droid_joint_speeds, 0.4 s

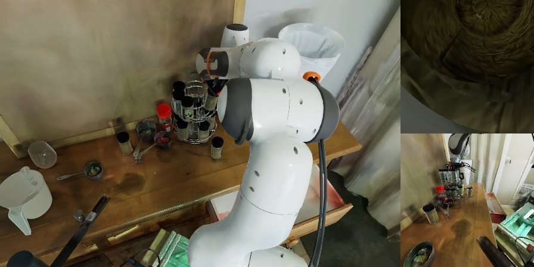R joints 9 24 19 -104 -8 125 68, 568 289 96, -3 2 -100, 58 81 0, 87. Camera -186 25 898, 56 28 -78, 46 -89 2

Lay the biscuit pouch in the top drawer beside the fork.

[0.00, 0.01, 0.00, 0.00, 0.00, 0.01, 0.00, 0.00]
